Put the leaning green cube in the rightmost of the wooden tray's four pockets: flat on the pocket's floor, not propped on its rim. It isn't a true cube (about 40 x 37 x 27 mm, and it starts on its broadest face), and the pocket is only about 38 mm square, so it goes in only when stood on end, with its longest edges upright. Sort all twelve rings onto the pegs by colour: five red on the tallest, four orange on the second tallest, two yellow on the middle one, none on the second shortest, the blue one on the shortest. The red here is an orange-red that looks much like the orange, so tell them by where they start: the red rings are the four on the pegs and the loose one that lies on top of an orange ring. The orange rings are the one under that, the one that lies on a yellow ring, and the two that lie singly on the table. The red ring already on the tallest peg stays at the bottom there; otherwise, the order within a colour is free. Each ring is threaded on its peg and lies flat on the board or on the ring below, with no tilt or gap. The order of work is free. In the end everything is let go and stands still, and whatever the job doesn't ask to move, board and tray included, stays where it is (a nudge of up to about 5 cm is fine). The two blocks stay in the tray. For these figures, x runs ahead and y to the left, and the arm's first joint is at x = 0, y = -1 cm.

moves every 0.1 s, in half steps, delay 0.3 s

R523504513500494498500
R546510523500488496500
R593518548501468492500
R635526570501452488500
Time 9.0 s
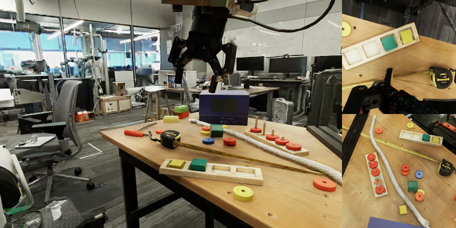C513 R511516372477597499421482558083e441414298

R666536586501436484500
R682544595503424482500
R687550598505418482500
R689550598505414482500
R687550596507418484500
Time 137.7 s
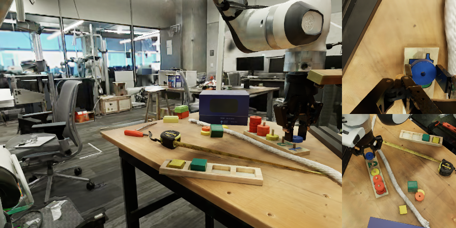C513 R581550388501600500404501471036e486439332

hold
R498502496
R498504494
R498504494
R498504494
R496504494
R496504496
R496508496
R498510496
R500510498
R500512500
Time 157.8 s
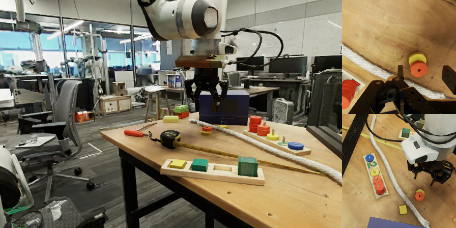C513 R528539428502600508412498548055e464426331

R513528511490508497500
R510510507492506497500
R508504505492506497500
R506506504492506497500
R504508502492506497500
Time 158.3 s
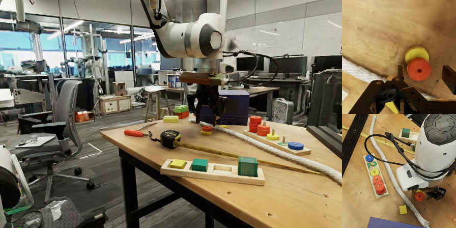C513 R529551435498600503414497551055e472435341

R502510502492504497500
R502508504494502498500
R502506504
R504504502
hold
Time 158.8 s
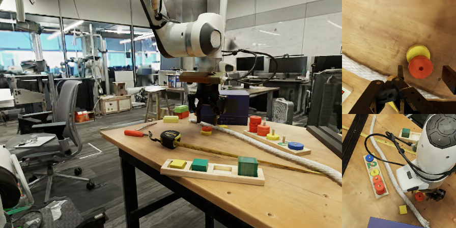C513 R530552436500600500415500552055e472436342

hold
hold
R496496498
R496498498
R496498498
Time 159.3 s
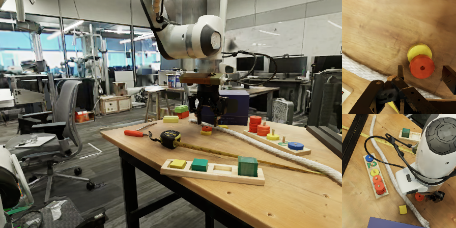C513 R530552436500600499415500553055e473437344

R496498498
R496498498
R496498498
R496508500
R496520502
R498524502
R498526502
R500522502
R502516504
R502510506
R504508506
R504508506
R504508506
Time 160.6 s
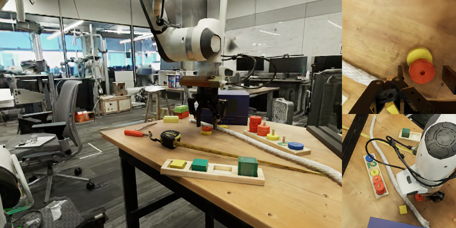C513 R530555435499600498415500553055e473438344

R504508506504500498460
R504508506504500498460
R502508504502500498460
R500504502502500498460
R500478500500498500465
R500452498500498500465
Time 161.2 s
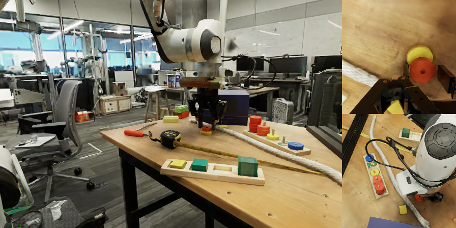C513 R530556436500600499415500553036e473438344

R513402491500480500465
R529354482500464500490
R567344458498442502490
R600354435496428502490
R633400419496420504490
